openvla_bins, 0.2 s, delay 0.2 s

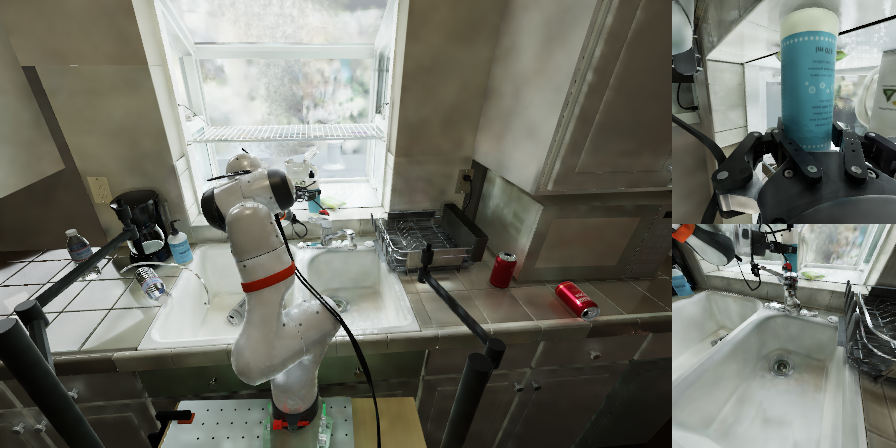R -94 -148 1364, 74 -22 64, -67 -35 65, 59. Camera 735, 0 -88 -48

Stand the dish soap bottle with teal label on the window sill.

128 127 127 128 128 128 104
